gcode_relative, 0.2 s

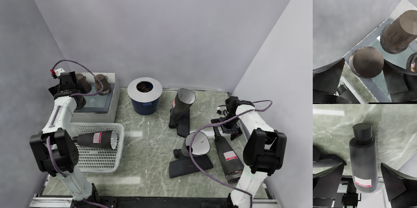R 347 -341 85, -2 1 -100, 13 -99 -1, 85. L 472 525 237, 55 68 -49, 78 -63 -1, 87. Camera -60 33 867, 63 2 -78, 6 -100 2

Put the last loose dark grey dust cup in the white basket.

T1 G91 G1 X-0.8 Y-0.2 Z-17.8 A0.0 B0.0 C0.2 S86.6
T2 G91 G1 X0.0 Y0.0 Z0.0 A0.0 B0.0 C0.0 S86.9
